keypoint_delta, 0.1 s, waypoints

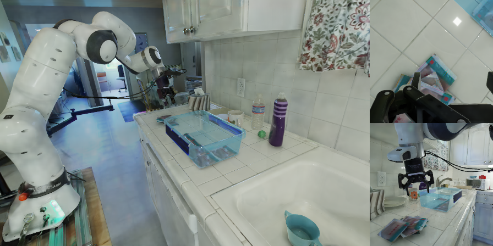R -106 306 1038, 28 92 -28, -40 -15 -91, 88. Camera 438, -3 38 92, 100 7 0

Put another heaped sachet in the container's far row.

R484524553468514502529483484
